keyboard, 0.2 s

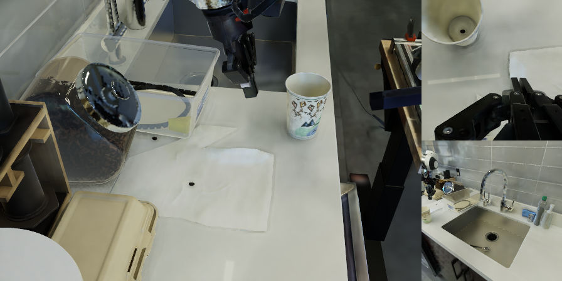R 66 457 681, 30 95 -9, -28 -1 -96, 7. Camera 767, -1 64 76, 100 1 0

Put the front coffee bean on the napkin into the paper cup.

> d13 r12 w20 i1 q3 j2 x7
